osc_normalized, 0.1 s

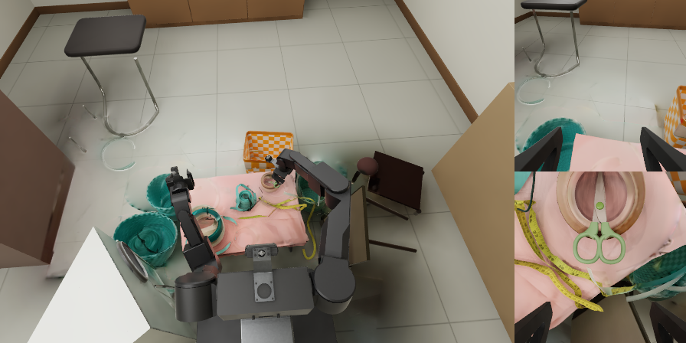R 588 -141 146, -1 0 -100, 78 -63 -1, 80. L 549 332 309, 94 17 -29, 18 -98 0, 63. Camera -161 7 1383, 54 -1 -84, -6 -100 -3

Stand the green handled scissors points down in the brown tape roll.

[0.000, 0.000, 0.000, 0.000, 0.000, 0.000, -0.60, 0.000, 0.000, 0.000, 0.000, 0.000, 0.000, -0.28]
